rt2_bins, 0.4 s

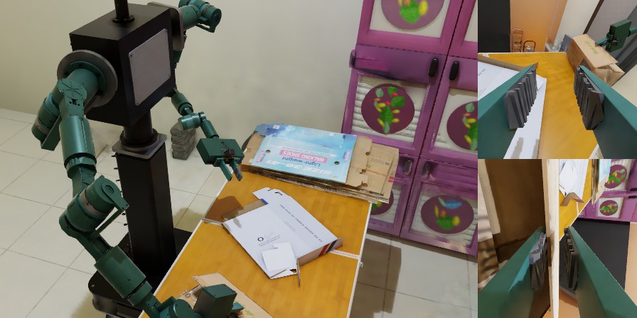R 510 -506 205, 29 77 -57, 24 52 82, 16. L 320 -12 241, 69 -67 -27, -59 -74 34, 35. Camera 789 -1239 1211, -29 77 -56, 94 35 0

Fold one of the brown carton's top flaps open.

0 128 127 127 127 127 128 255 128 128 128 128 128 128 140
